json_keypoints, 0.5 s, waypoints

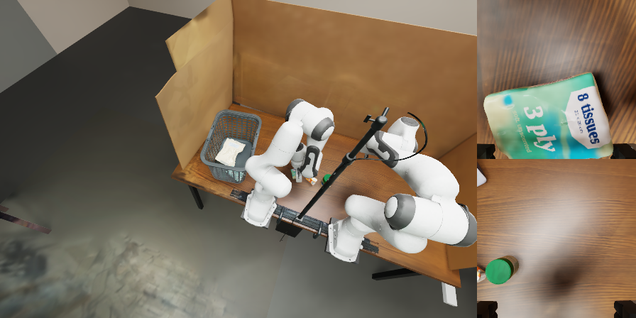R 331 -249 343, 0 -3 -100, 2 -100 3, 78. L 294 84 40, 6 -25 -97, 97 25 0, 77. Camera -515 193 1300, 50 20 -84, 37 -93 0
{"right": {"points": [331.3, -246.3, 462.7, 330.1, -200.6, 341.4, 332.1, -298.4, 344.0]}, "left": {"points": [286.4, 113.3, 155.7, 341.0, 95.9, 39.6, 246.8, 71.8, 39.7]}}

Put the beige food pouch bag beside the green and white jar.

{"left": {"points": [331.8, 211.1, 329.3, 384.9, 199.9, 211.5, 289.2, 178.7, 211.2]}}
